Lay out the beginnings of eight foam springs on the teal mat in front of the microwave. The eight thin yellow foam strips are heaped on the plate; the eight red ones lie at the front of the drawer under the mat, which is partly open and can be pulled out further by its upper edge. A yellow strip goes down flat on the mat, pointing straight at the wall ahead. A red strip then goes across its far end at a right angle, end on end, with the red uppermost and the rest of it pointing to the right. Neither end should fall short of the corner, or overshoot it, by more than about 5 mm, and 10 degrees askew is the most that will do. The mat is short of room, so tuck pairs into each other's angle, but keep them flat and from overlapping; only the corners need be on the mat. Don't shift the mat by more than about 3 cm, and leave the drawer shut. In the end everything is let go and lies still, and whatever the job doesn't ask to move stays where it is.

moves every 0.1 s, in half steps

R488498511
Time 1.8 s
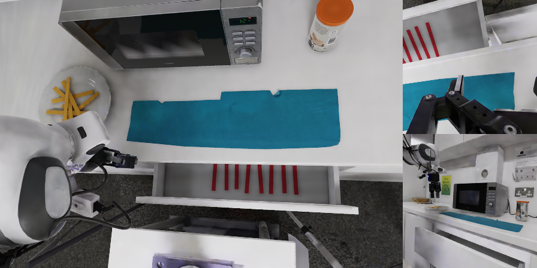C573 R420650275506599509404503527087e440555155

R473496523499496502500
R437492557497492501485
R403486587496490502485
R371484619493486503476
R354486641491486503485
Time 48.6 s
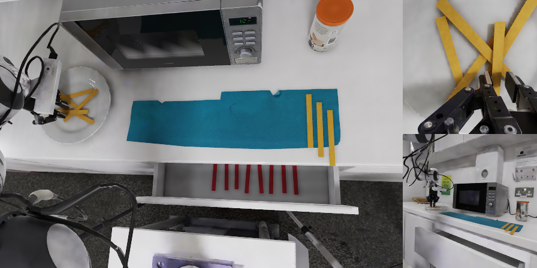C573 R362670313500600500494500400024e430564223

R500518500
R500522500
R500522500
R499524502
R499524502
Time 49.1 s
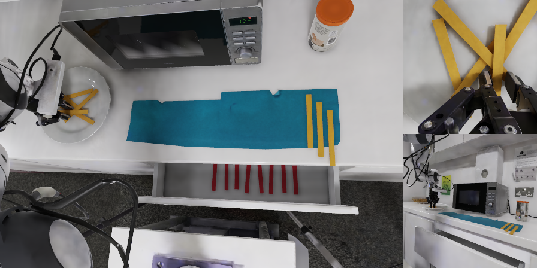C573 R363673312501600498495498400024e430565224

R496524502
R496526502
R496530502
R496534502
R500500500500500500500
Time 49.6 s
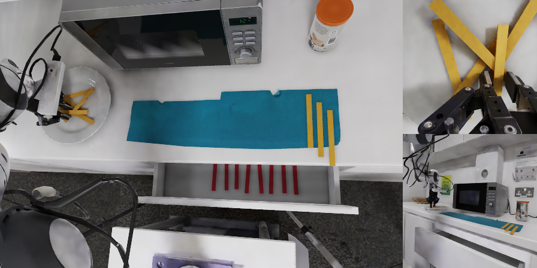C573 R363673312502600499495499400024e430565224

hold
hold
hold
hold
hold
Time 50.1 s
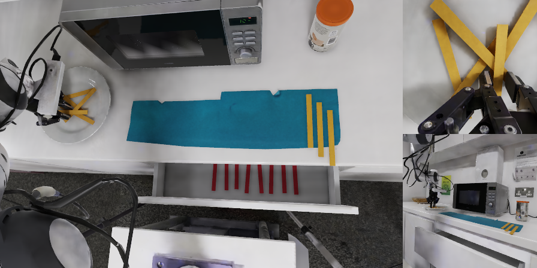C573 R363673312502600499495499400024e430565224

R500502500500500500476
R500502500500500500476
R500502500500500500478
R501502498500500500488
R501504498500500500488
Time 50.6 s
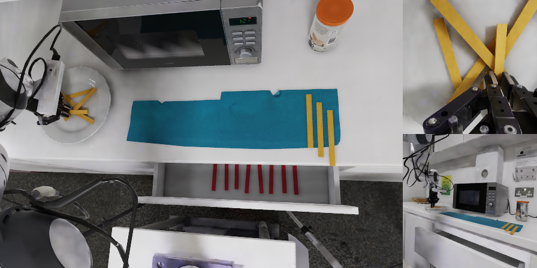C573 R363673313502600499495499400012e430565224

R501504498500500500488
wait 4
R501486498
R504470498
R527454496500512500490
R549438494500524500490
R586434489502544501490
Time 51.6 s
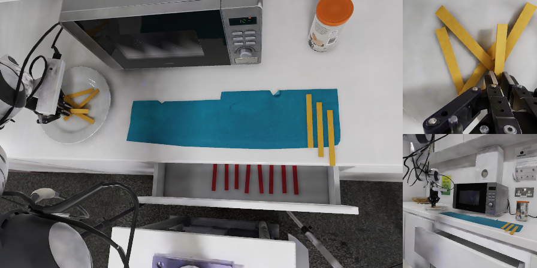C573 R366670313503600499488499401012e431563222

R613438480501558503490
R648452467501566503490
R673464457501566503490
R686474451502572504490
R689478450504576505490
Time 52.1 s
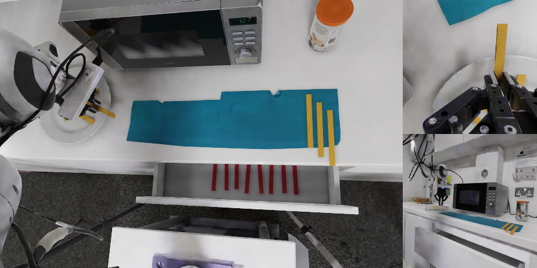C573 R395665311504600496450499413012e438557211

R685482453506580506490
R681484455507580507490
R677486457510582507490
R675486461510582507490
R673486464511582505490
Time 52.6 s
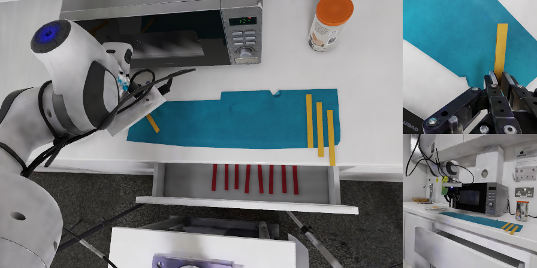C573 R433664306503600496414500448012e444552199

R672486466511582505490
R670490469510578507490
R669496471510572507490
R658512473508564505490
R647526478509556504490
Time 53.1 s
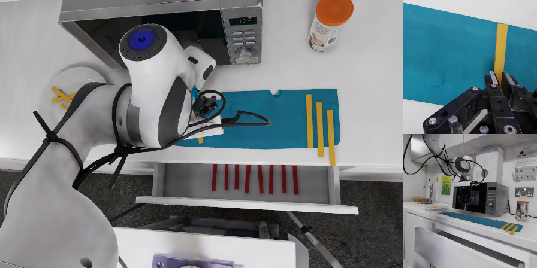C573 R468665300502600496400501492012e448551195

R609538487509538504490
R577548495508522503490
R538546503505510503490
R516540508505504503490
R504522512506502502490
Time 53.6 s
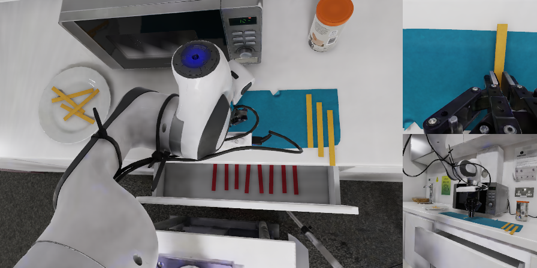C573 R481673297501600497400501504012e451552197

R501510513508500503490
R501500510508500503490
R501496510508500503490
R499494509506500502490
R499494509506500502490
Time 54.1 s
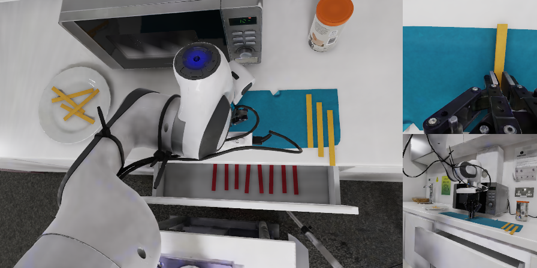C573 R481675298501600498400501504012e451552199

R498496506505500503490
R498496503
hold
hold
hold
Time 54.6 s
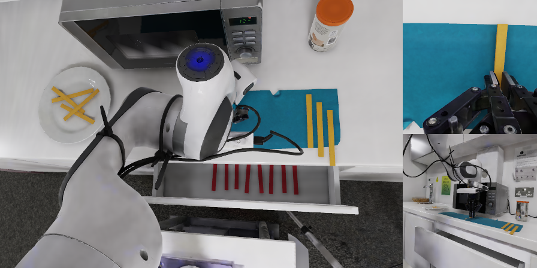C573 R482674298500600499400500505012e451552199

R498498499
R498498499
hold
hold
hold
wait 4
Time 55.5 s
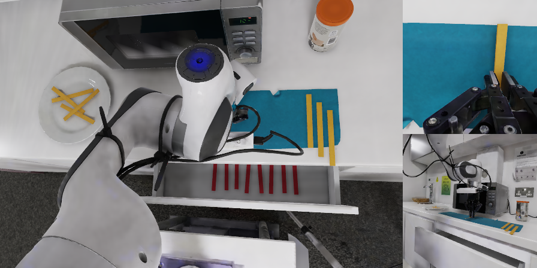C573 R481674298500600500400500504012e451552198

R500500500500500500514
R500500500500500500512
R500500500500500500512
R500500500500500500505
hold
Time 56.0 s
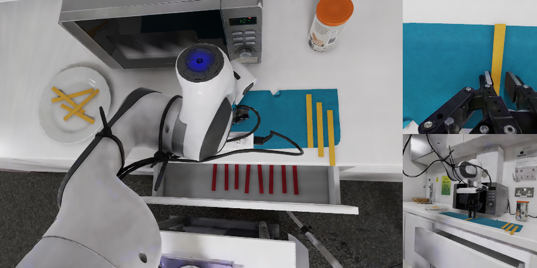C573 R481674298500600500400500504024e451552198

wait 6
R493484500500502500500
R487466501500504500500
R446446510500520500500
R405430515498536499500
R356436524496546500500
R323448531496550500500
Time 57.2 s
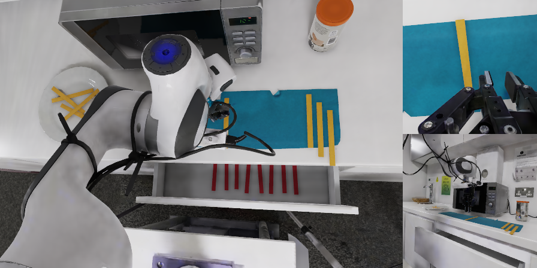C573 R471667301500600502401500515024e448551194

R306468535494552501500
R304484535494552501500
R307494537493554500500
R311498542493556500500
R310504547492558502500
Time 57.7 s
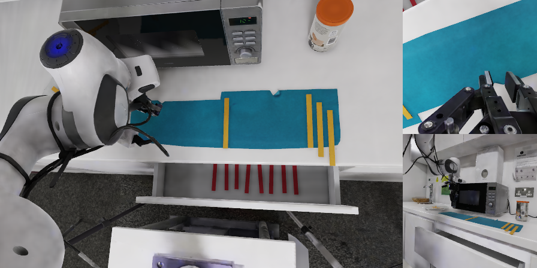C573 R430662307500600504412498547024e443552194

R312506552492558502500
R313510553491554499500
R314512556489550498500
R322522559491548496500
R326532559492546495500
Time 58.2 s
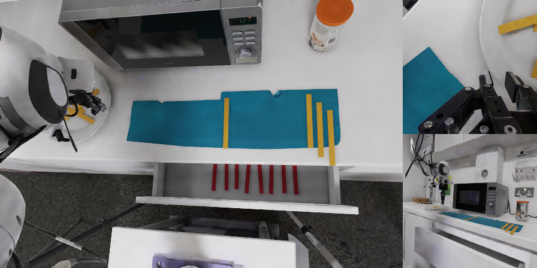C573 R397661312497600503428495569024e439554205

R361546553492534495500
R391558547492522495500
R439558539493514493500
R471552534494510491500
R490536527495508492500
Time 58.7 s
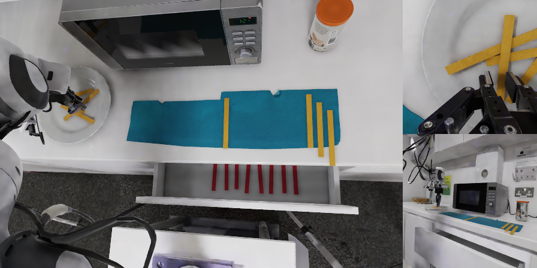C573 R376669317496600501436497577024e435561219

R498520522497506493500
R501512517498506492500
R502508516498506492500
R503508514498506492500
R501510513498504492500
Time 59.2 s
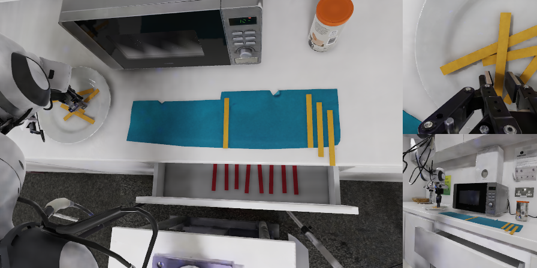C573 R376670319497600501437498578024e435562221

R501510510497504493500
R500508507499502494500
R501506506
hold
hold
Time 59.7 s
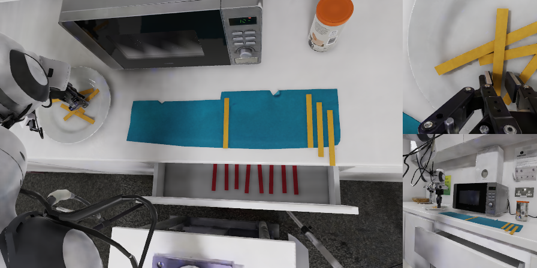C573 R376672320500600500438500579024e434563224

R502496497
R502496497
R502496497
R502498497
R502498497
R502498497
R502498497
R502498497
R502498497
R502498497
R502498497
R502498497
R502500497
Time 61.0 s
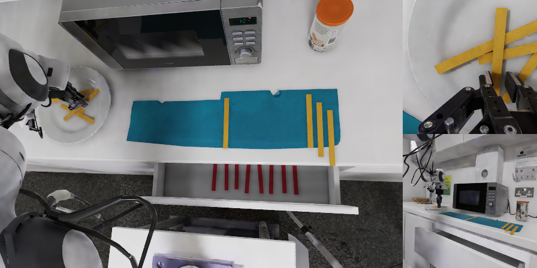C573 R376671320500600500438500579024e434563224

R502500497
R502502497
hold
hold
hold
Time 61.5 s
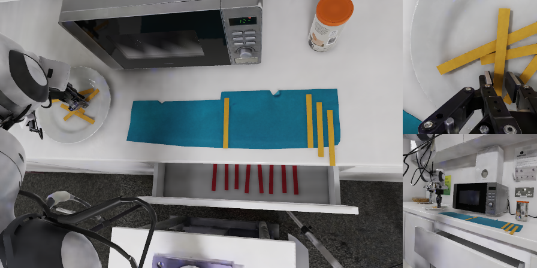C573 R376671320500600500438500579024e434563223

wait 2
R497502505
R495506511
R493508515
R492510516
R492514516
R490520515
R489524517
R489528517
R489530517
R488530518
R486532517
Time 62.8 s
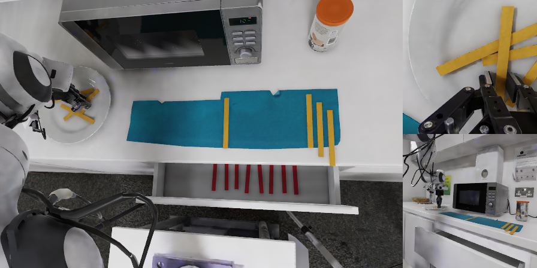C573 R377673319501600499438501579024e434564224

R486532517
R500500500500500500500
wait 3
R500500500500500500476
R500500500500500500476
R500500500500500500478
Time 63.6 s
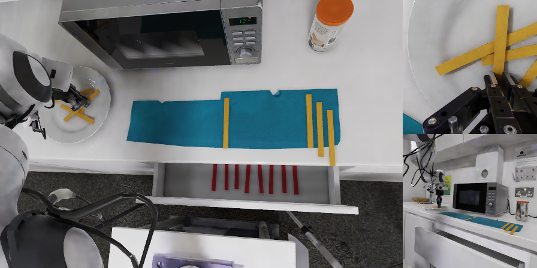C573 R377673320501600500438501579012e434564224

R500500500500500500488
R500500500500500500488
R500500500500500500488
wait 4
R500484500
R501466498
R531448492500490500490
R562436485499478502490
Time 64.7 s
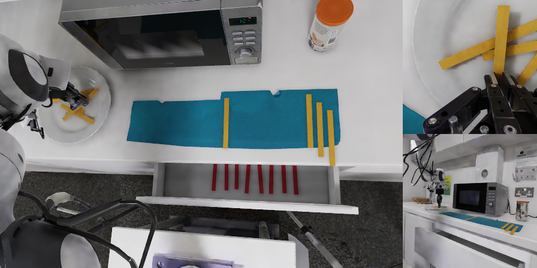C573 R378670320502600501436501577012e435562221

R614442474497466501490
R654454464496460502490
R681472452496458502490
R688486445498458503490
R686494444500456504490
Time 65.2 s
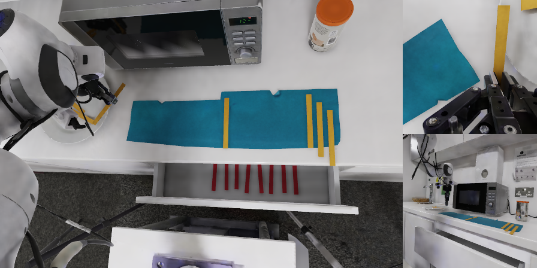C573 R409663315503600499420503559012e441555209

R681498445501454506490
R677498450504452505490
R674500455504452505490
R672500459504452505490
R672500461504450505490
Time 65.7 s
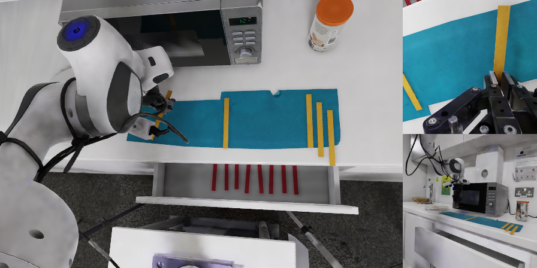C573 R442662306502600497407503536012e445552197

R672502466506454506490
R673506468506456506490
R663522472506462506490
R653536477505464503490
R616550487505476503490
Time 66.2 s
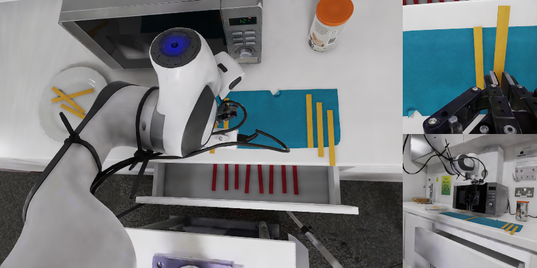C573 R479665297501600498400501510012e449551193

R585558498506484502490
R547558509504492500490
R522552517504494500490
R509536523
R506522523
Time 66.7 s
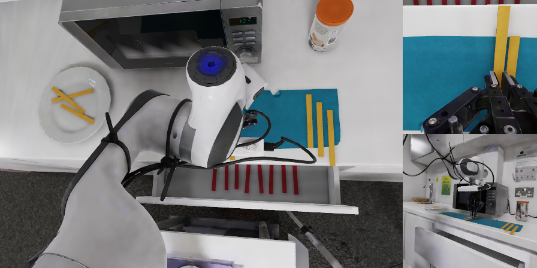C573 R487672294500600498400500505012e451552196

R505512522
R505508522
R505508522
R504508519
R503508514
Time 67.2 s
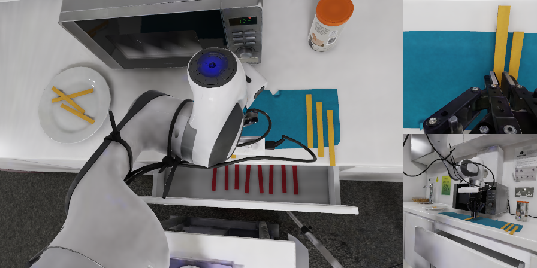C573 R487673296501600500400501504012e452552197

R502504511
R501500510
R498496506
R498496503
hold
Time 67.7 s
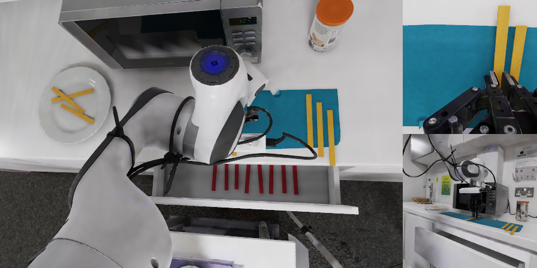C573 R487674298500600501400500504012e452552198

hold
R500500496
R500500496
R499500497
R498500496
R498500496
R498500496
R498500496
R498500496
R498500496
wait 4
R500498500500500500514
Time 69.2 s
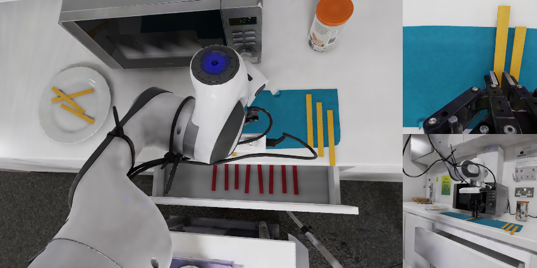C573 R487674297500600500400500504012e452552198

R500498500500500500512
R500498500500500500512
hold
hold
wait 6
R494484501
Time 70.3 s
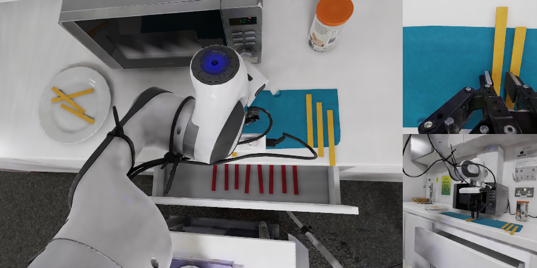C573 R487674297500600500400500504024e452552198

R490470501500498500500
R455448504500480500500
R419434507500462500500
R374438511500450500500
R341450514500444500500
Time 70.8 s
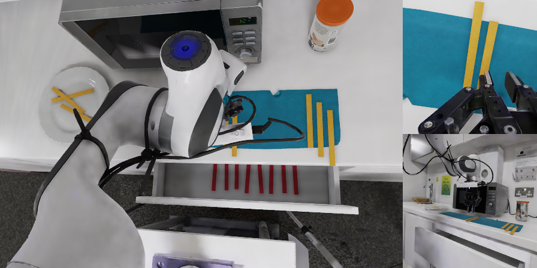C573 R475665299500600499401500487024e449551194

R325470513502444501500
R320486513502444501500
R323498512500444500500
R328504513500442500500
R329504514500442500500
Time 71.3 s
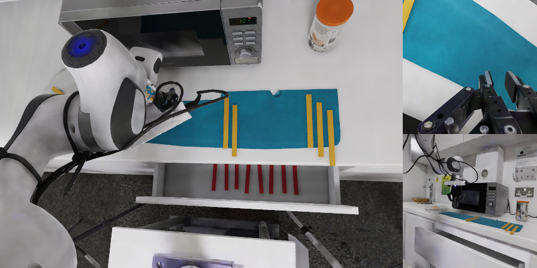C573 R443662301500600500410500455024e444551191

R328504520500440500500
R326506526500440500500
R324510529499440502500
R325514532497444501500
R327516536497448501500
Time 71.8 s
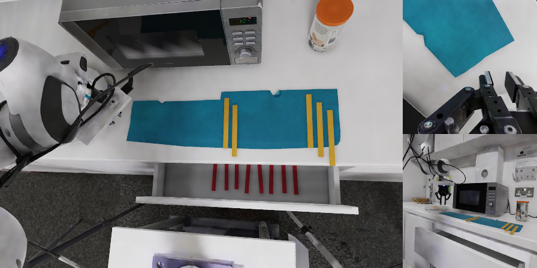C573 R405661303499600501436500424024e440552196

R337526538498452499500
R348536540499456497500
R381546537498470496500
R410552537498482496500
R448550533499492497500
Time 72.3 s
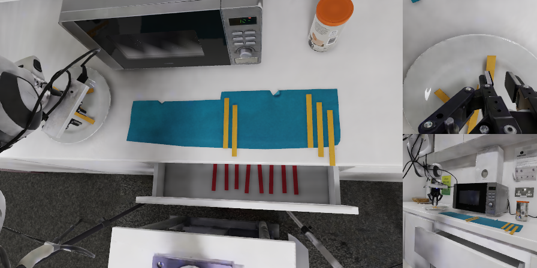C573 R379666305498600499454498411024e436556208

R473546530
R490532527
R495520523505504496500
R496512521507504497500
R496510521507504497500
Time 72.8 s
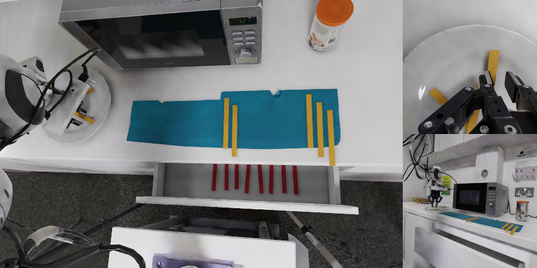C573 R377669306499600497455497411024e435558213

R497510519507502497500
R497510519507502497500
R495512516506502499500
R495510511
R496506507
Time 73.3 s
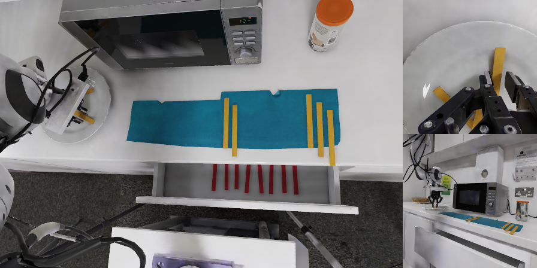C573 R377670308500600499454499411024e435558214

R498502503
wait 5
R500504496
R499508494
R499514494
R500518496
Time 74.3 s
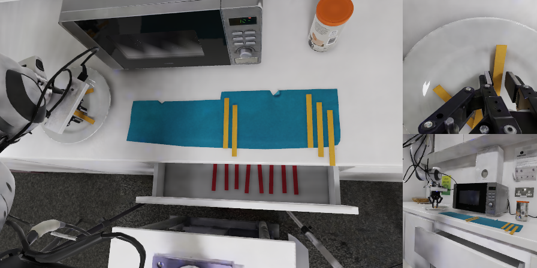C573 R376671309499600500454500411024e434559215

R502522497
R502524497
R503524495
R503524495
R504524493
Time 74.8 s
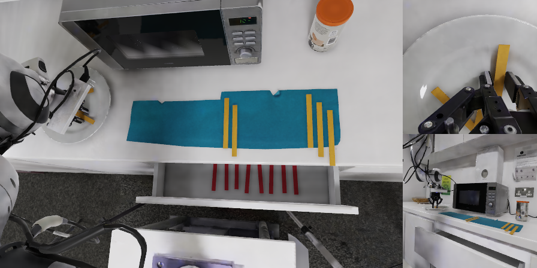C573 R376673309499600500454500411024e434559216

R500500500
hold
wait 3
R501502498500500500476
R501502498500500500476
R501502498500500500479
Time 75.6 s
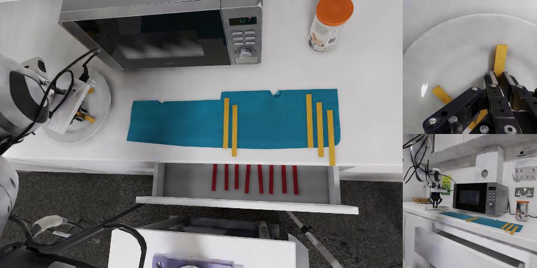C573 R376673309499600500454500411012e434559216

R501502498500500500488
R501502498500500500488
R501502498500500500488
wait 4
R502484497
R504466498
R523454491500518500490
R539440484500534500490
R565438473498560499490
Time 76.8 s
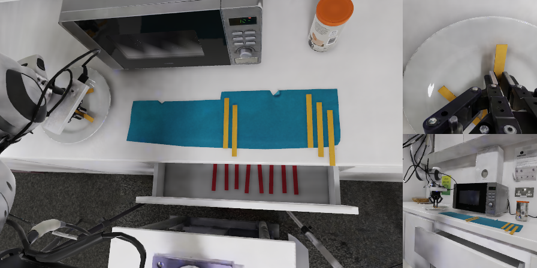C573 R377670310500600502446501416012e435558214

R583444460497578501490
R618454443496598502490
R646464428496610502490
R666476419496618502490
R675484413496620502490
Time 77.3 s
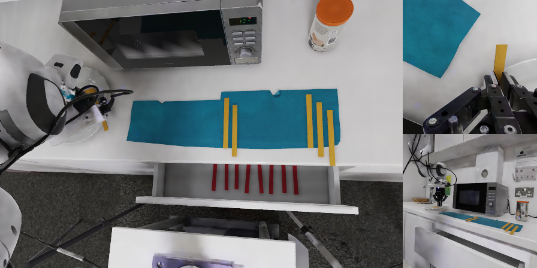C573 R396665305501600501410501457012e438554203

R653500418499598502490
R630514424501578503490
R597530439502548504490
R577544450504526505490
R549540465504512505490
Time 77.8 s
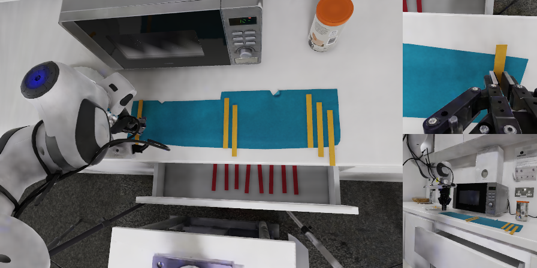C573 R423671294502600499400502502012e442551190

R527534477503508507490
R511516486501504506490
R503502492501502506490
R499494497
R500492500501502506490
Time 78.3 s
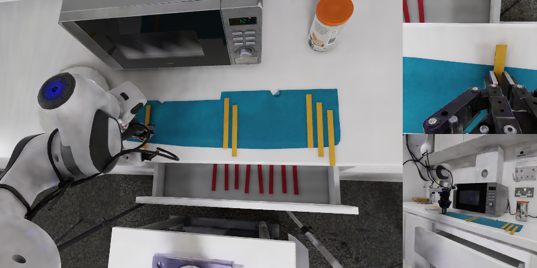C573 R425675292502600499400502504012e442551190

R500492500501502506490
R500492500501502506490
R501492498
R501494498
R502494497
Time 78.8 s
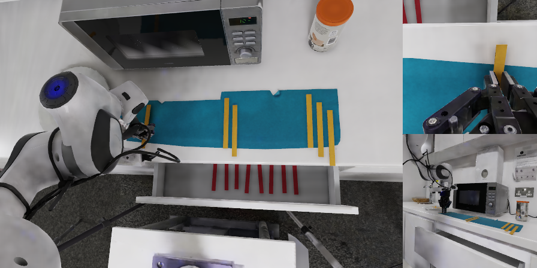C573 R425674292500600499400500506012e442551190

R502498497
R500500496
hold
hold
hold
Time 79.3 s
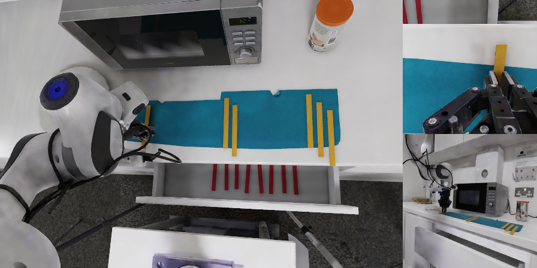C573 R425674291500600499400500505012e442551189

hold
hold
R499500502500500500514
R499500502501500498512
R499500502501500498512
hold
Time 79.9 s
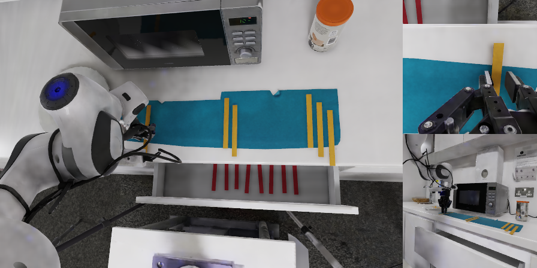C573 R425674291500600499400500505024e442551189

hold
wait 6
R499486502500498500500
R492470505500494500500
R472454513500478500500
R453442522500460500500
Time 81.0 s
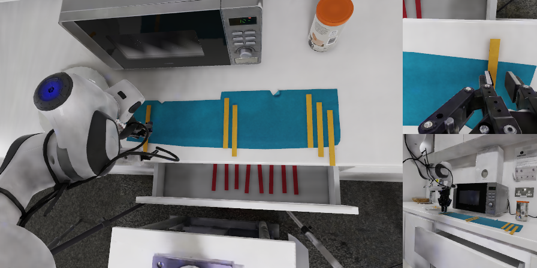C573 R423671293500600502400500500024e442551188

R418442535496438500500
R393446545494422498500
R363462561494416498500
R344482576492416497500
R334502588489418498500
